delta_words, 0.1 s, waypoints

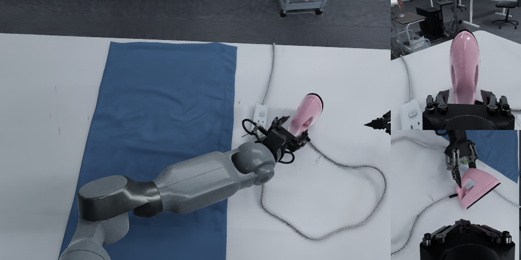R 452 899 419, -46 83 31, -20 -45 87, 0. L 297 999 466, 56 53 64, 75 1 -66, 64. Camera 1066, 0 91 41, 100 0 0

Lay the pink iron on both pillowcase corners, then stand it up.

R right 0 tipaway 0 L away 1 ccw 1 close 5
